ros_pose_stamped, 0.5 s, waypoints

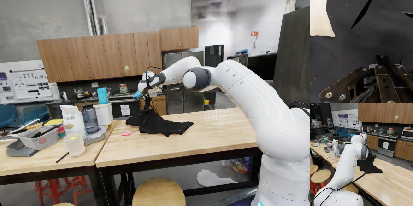R 789 275 121, 25 9 -96, 87 -45 19, 9. Camera -216 455 451, 94 -24 -25, -27 -96 -9
pose: {position: {x: 0.7892, y: 0.2749, z: 0.1214}, orientation: {x: 0.841, y: 0.523, z: 0.131, w: 0.029}}
gripper: {position: 0.0093}

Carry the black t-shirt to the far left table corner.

pose: {position: {x: 0.7999, y: 0.2906, z: 0.1074}, orientation: {x: 0.838, y: 0.519, z: 0.164, w: 0.034}}
gripper: {position: 0.0000}
